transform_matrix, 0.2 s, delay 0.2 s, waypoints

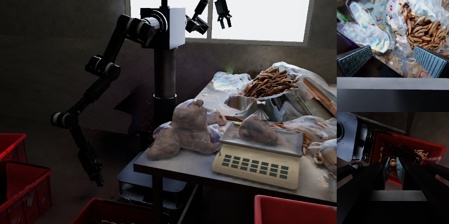R 15 -770 -139, 14 26 -96, 36 -91 -19, 15. L 352 497 475, 32 1 -95, 62 -76 20, 84. Base. Camera 718 -1776 641, -32 88 -34, 94 34 0
right matrix: 0.922 0.361 0.140 0.015 0.319 -0.913 0.256 -0.770 0.220 -0.191 -0.957 -0.139; gripper: 0.015
left matrix: 0.722 0.615 0.316 0.352 0.646 -0.763 0.009 0.497 0.247 0.198 -0.949 0.475; gripper: 0.084
base: 0.000 0.000 0.000

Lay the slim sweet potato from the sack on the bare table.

right matrix: 0.920 0.366 0.139 0.018 0.326 -0.913 0.246 -0.776 0.217 -0.181 -0.959 -0.129; gripper: 0.070
left matrix: 0.722 0.615 0.318 0.352 0.646 -0.763 0.011 0.497 0.249 0.197 -0.948 0.475
base: 0.000 0.000 0.001
